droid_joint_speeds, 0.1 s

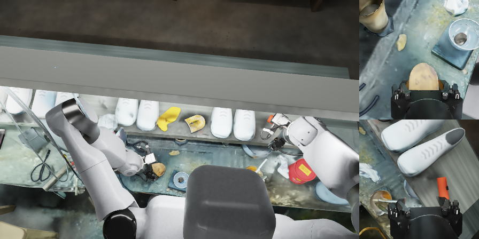R joints -64 -64 22 124 91 -25 -28, 386 -304 333, 28 -1 -96, 82 -51 25, 76. L joints 129 56 -35 -125 -83 -2 -14, 275 177 13, 14 -31 -94, -91 -41 0, 69. Camera -17 56 1360, 39 2 -92, 10 -99 2

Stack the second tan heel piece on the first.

[0.00, 0.00, 0.00, 0.00, 0.00, 0.00, 0.00, 0.13, -0.06, 0.01, 0.02, -0.02, 0.01, 0.01, 0.02, 0.37]
